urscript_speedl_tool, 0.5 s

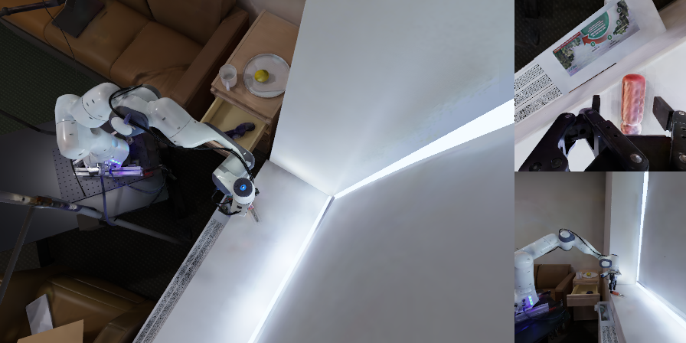R -58 1375 175, -1 100 0, 91 1 42, 65. Camera 1452, 0 98 22, 100 0 0

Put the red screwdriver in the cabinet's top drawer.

speedl(in_tool([0.001, 0.000, 0.016, 0.00, -0.01, 0.00]), a=5)
rq_move(69)
